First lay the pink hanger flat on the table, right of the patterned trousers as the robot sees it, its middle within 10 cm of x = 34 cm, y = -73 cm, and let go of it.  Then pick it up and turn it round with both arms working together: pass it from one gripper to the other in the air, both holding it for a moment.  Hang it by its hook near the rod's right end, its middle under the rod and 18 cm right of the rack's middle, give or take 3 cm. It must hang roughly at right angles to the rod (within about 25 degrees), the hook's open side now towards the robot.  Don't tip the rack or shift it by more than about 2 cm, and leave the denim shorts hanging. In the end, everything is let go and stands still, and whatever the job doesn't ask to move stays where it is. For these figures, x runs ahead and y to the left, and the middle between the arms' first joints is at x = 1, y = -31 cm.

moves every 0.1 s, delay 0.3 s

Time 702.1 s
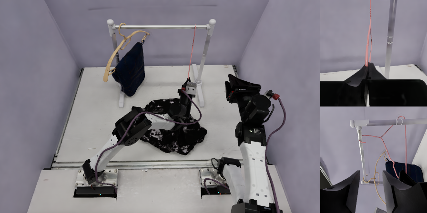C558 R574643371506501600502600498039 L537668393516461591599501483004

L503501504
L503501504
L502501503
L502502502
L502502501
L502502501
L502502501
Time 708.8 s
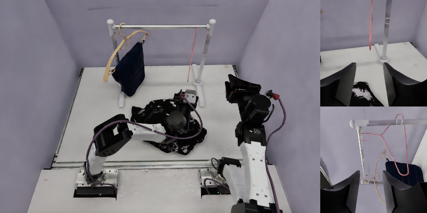C558 R574643371506502600502600498039 L532664371519484597598503481049

L501503500
L501503500
L501503500
L500503500
L500503500
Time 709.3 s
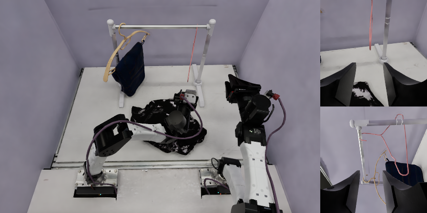C558 R574643371506502600502600498039 L532664371519484597598503481049

done
